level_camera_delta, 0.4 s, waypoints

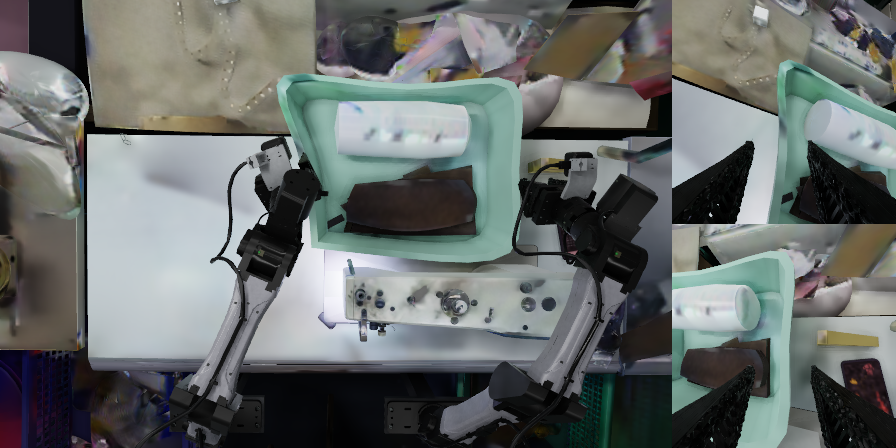R 388 929 44, -22 83 51, 97 24 3, 61. L -77 924 83, -1 75 66, 94 -23 27, 57. Camera 1098, 1 100 -3, 100 -1 0

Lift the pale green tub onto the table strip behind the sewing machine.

R500504501499500500500 L500505499499500500501
